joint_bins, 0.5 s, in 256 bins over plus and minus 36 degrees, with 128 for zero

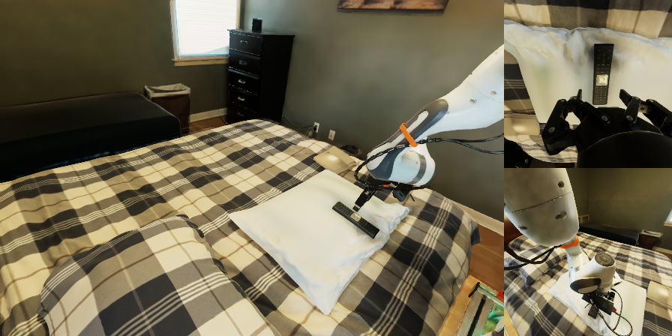R joints -42 28 11 -134 9 171 -49, 473 -270 163, 18 1 -98, -12 99 -1, 88. Camera 192 553 758, 64 -56 -53, -63 -78 7

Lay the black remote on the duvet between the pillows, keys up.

125 129 130 128 124 128 131 255
